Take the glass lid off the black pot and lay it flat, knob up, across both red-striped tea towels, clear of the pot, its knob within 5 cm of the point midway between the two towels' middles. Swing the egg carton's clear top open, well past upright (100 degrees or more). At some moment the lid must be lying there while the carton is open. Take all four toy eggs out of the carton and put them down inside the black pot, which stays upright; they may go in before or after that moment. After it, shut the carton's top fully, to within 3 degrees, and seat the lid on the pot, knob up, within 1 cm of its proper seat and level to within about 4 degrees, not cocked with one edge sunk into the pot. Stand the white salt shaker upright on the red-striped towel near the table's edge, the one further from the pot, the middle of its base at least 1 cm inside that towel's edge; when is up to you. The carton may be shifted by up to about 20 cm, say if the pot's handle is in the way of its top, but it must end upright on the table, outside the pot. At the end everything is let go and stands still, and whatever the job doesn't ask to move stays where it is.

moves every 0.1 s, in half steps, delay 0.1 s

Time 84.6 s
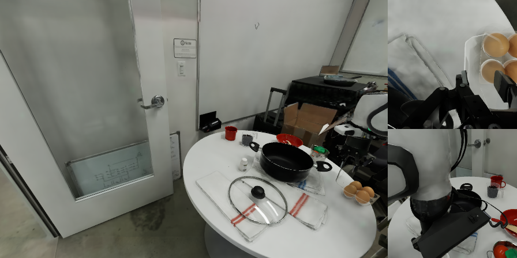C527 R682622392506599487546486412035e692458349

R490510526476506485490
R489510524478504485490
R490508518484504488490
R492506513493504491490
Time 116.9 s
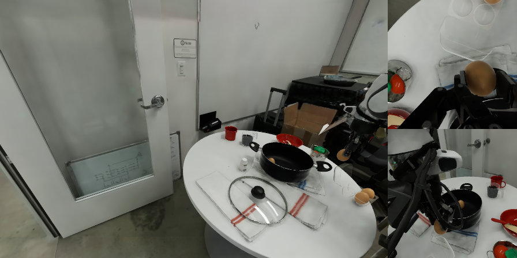C527 R673603396500600502430501428039e682444335

R434498544
R446498534
R445498537
R443498539
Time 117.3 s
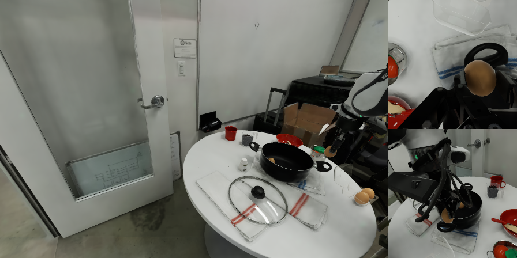C527 R664603403500600502430501428039e678447337

R434496546
R449496536
R445496538
R443498541
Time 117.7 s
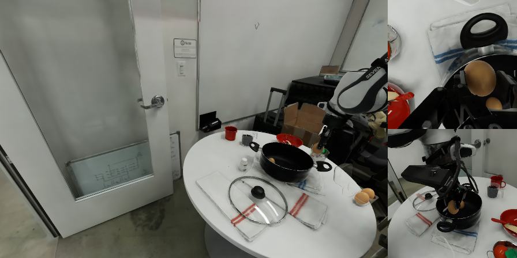C527 R654603410499600502430501429039e674450339

R436498546
R449498538
R447506538
R445512540
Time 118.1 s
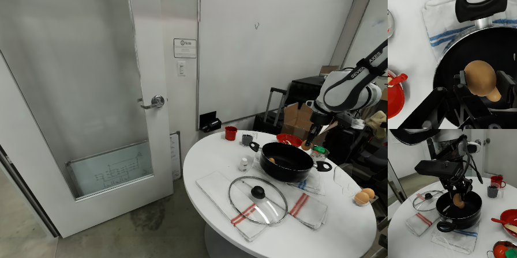C527 R644604416499600502430501429039e669454342

R438518548
R453516537
R466538529
R477558524
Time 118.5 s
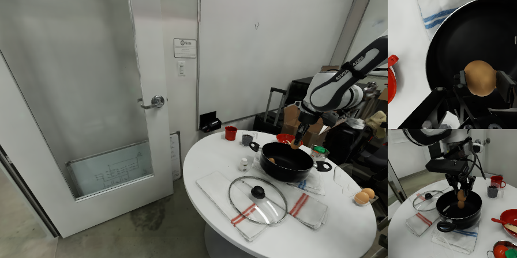C527 R635607422499600502430500429039e665460345

R481576523
R489562518
R492568513
R496570511
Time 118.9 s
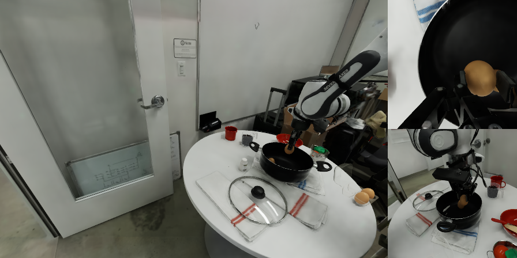C527 R632617425499600500430500429039e662469349

R497570509
R497560509
R497552509
R497542507
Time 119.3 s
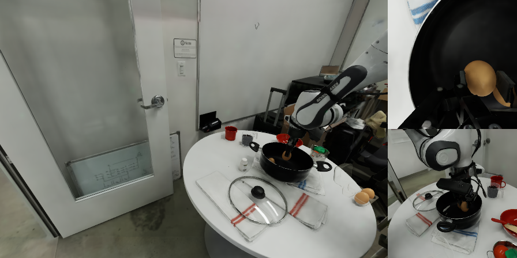C527 R632628425500600500430500429039e660478353

R495532507
R497524505
R497516505
R496512503
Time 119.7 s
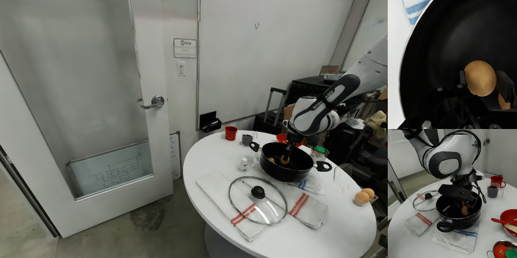C527 R632635426501600500430500428039e659483355

R498510500
R498510498
R499510496
R497508496
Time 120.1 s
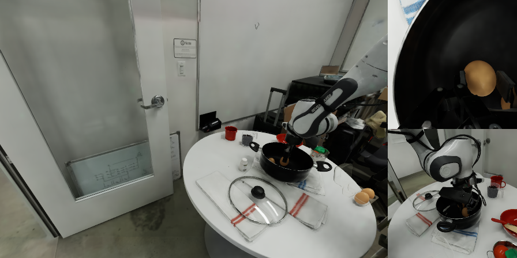C527 R632638426501600500430500428039e659486355

hold
R496496501
R496494501
R498494498
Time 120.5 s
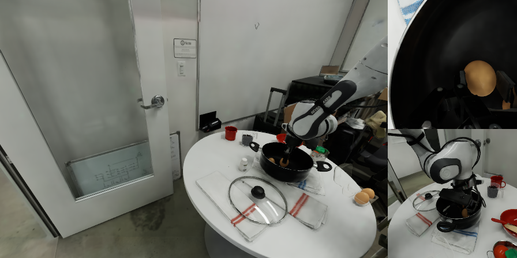C527 R632639425501600500430501428039e659487355

R498494498500500502514
R497494496500500502514
R497494496498500500515
R499494496498500500508
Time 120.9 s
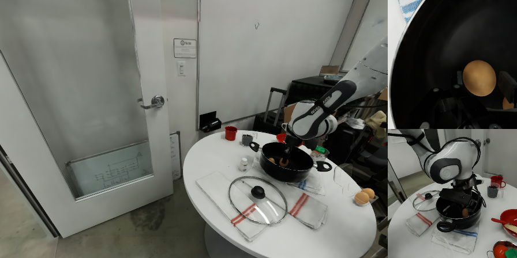C527 R632639426501600501430501428049e659487355

R499494496
R501494496
R502494498
R502494498
R502494498
R502494498
R504494497
R503496495
R503496495
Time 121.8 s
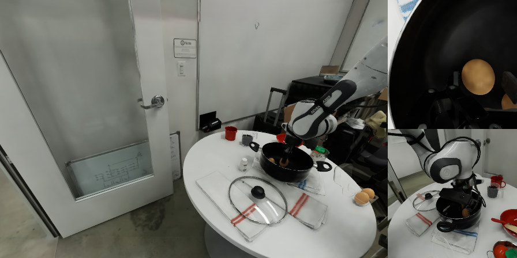C527 R631639426500600500430500429053e659487355

R501498496
R501500496
hold
hold
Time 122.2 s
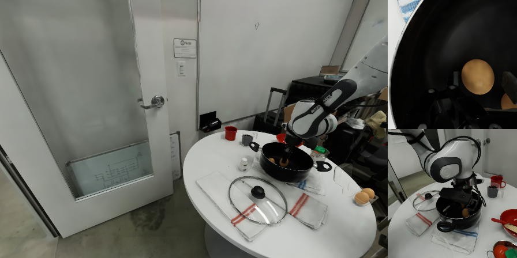C527 R631638426500600500430500429053e659487355

hold
hold
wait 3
R500480502
R500460502
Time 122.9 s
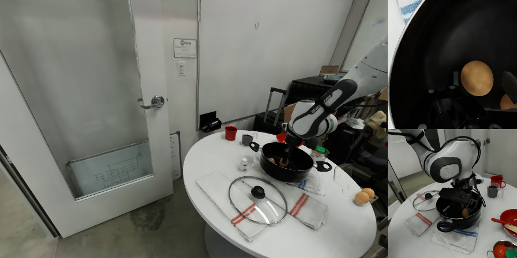C527 R632638425500600499430500428053e660486355

R500420500
R502388498
R510366488
R519356479
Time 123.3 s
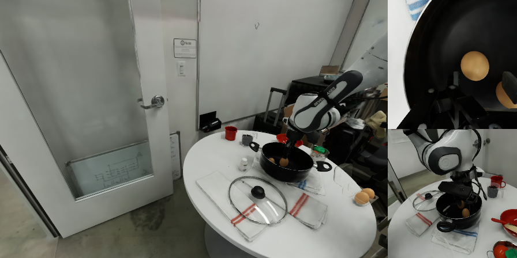C527 R631628426500600500430500428053e661479353

R536380458500488498500
R552408444500474498500
R566446428500462498500
R571472423500456500500
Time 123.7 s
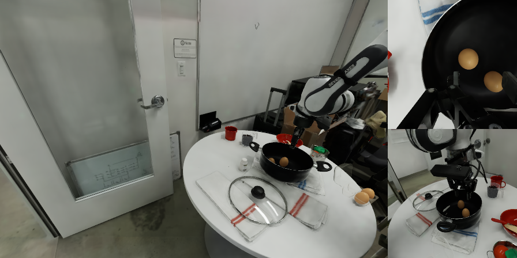C527 R635611422501600500435500424053e665464347

R557488437500462502500
R556492439503462504500
R554492443505460503500
R547492451505464503500
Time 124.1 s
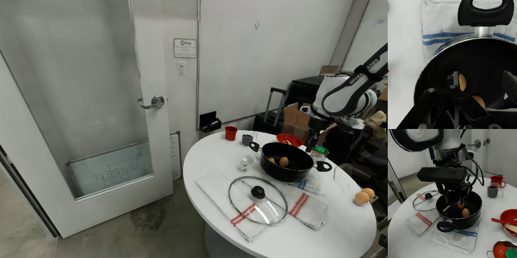C527 R645609411502600498450499413053e671456344

R551490448505462503500
R555488447505460503500
R550488454505462503500
R553488452505462503500
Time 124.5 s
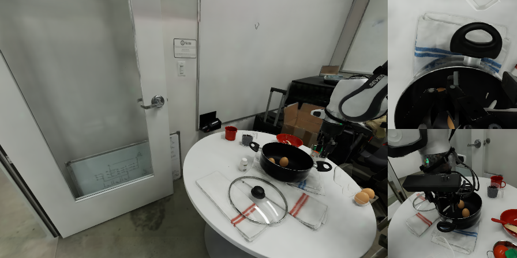C527 R653609401502600497467498405053e676452342

R555486451507460505500
R548488456507464505500
R552486454507462505500
R556486453507460503500
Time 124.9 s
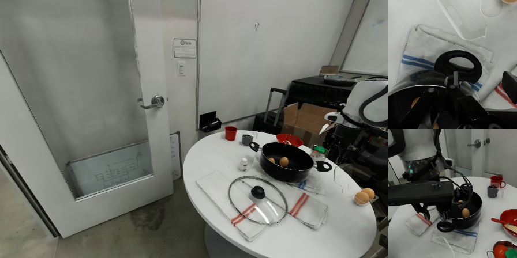C527 R662609391501600497485498401053e681448339

R549486460507464503500
R552486458507464503500
R556486457507462503500
R551486464507464503500
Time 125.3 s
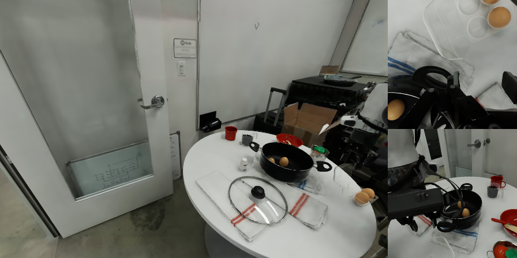C527 R670609382501600497504497400053e686445337

R557488463507462503500
R561488463507460503500
R558488469507464503500
R558500471508460501500
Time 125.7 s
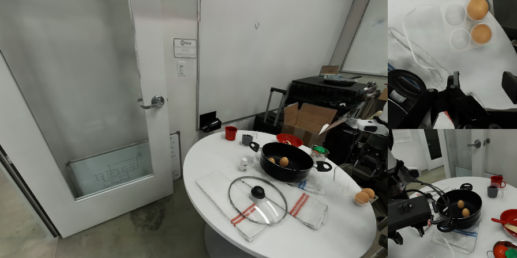C527 R679608371500600496525496403053e691443335

R559512475508456501500
R547540487508466501500
R535562501508480501500
R522574513506488501500
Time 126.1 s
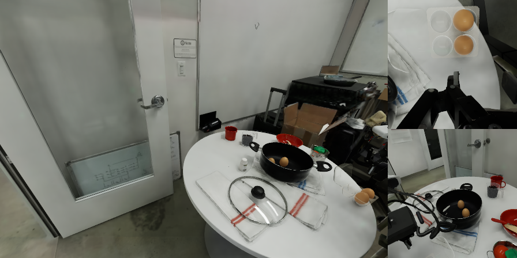C527 R686611364500600498540498408053e693444336

R513580522506492499500
R511574535506494499500
R510566543506496497500
R511556545506496497500
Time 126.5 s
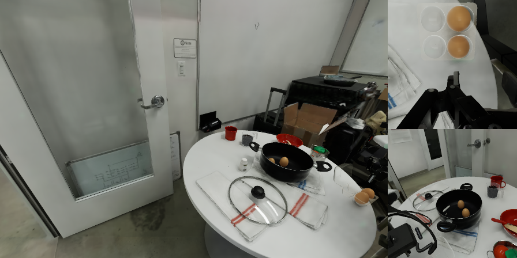C527 R686618361498600497542498409053e691451343

R513548545508498497500
R515540544508498497500
R514538542508498497500
R514536540508498497500
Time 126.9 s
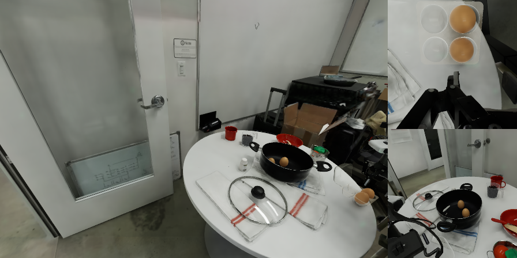C527 R686623362498600497543498410053e690456348

R514536540508498497500
R514532538507498495500
R513526536507498495500
R513522536507500495500
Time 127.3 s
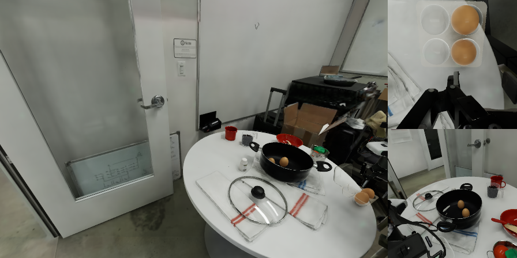C527 R685626363498600497543498410053e690459350

R513518536508500497500
R515516536508500497500
R515514536508500497500
R515514530506500497500
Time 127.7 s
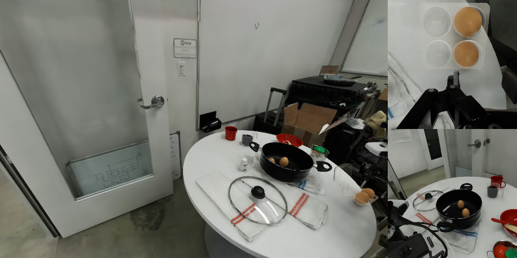C527 R686627364498600498543499410053e689460351

R509512519
R503508510
hold
hold
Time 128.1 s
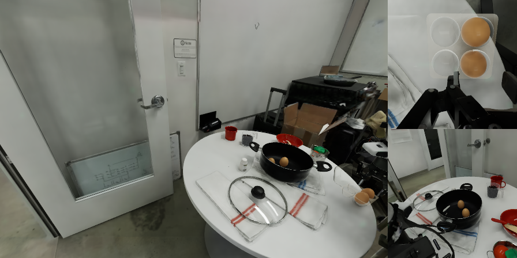C527 R687629368500600500543500410053e688462352

R500496498
R500494498
R500494498
R500494498
R500494498
R500494498
R500494498
R500494498
R500494498
R500494498
R499496496
R501498496
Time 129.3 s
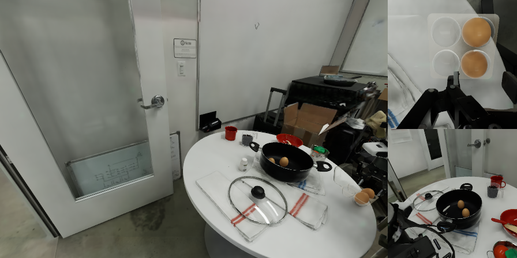C527 R687629368500600500543500410053e688462352

R502498498
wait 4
R502516502
R503532504
R503544504
R503552506
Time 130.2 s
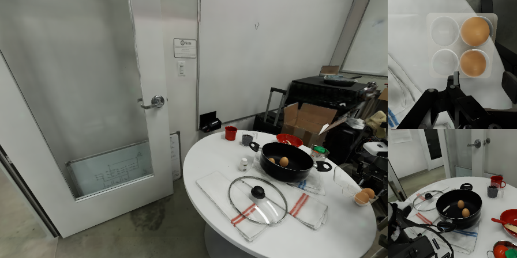C527 R687629367500600500543500410053e688462352

R501556508
R499550510
R497546509
R497542509
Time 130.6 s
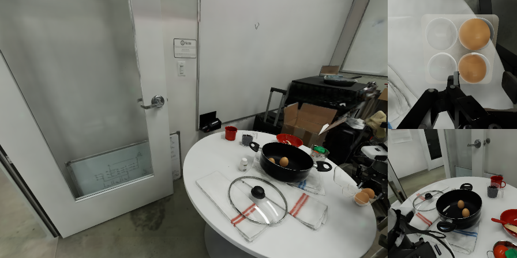C527 R688633367500600499543499410053e687467355

R497542509
R495542509
R495540509
R495534509
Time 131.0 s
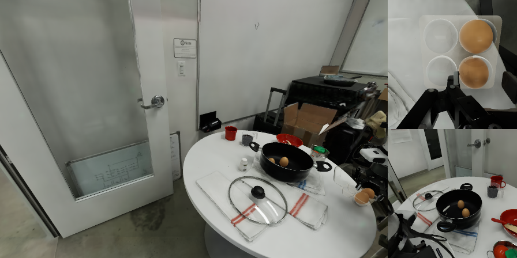C527 R688636367500600499543499409053e687469356

R495528507
R495524507
R495522507
R495520505
